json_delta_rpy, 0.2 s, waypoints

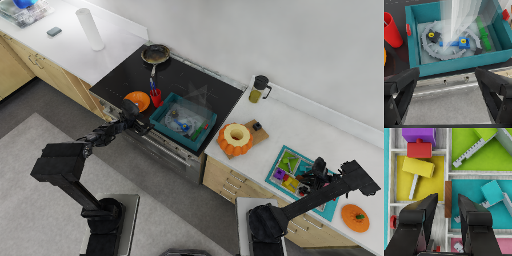R 249 -585 36, 30 44 -85, 84 -55 1, 27. L 427 208 250, 61 -51 -60, -64 -77 0, 78. Camera -99 -23 1082, 51 2 -86, 5 -100 1

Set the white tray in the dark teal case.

{"right": {"grip": 0.29}, "left": {"position": {"x": 0.1, "y": -0.1, "z": 0.1}, "rotation": {"roll": 0.1, "pitch": 0.0, "yaw": 0.0}}}
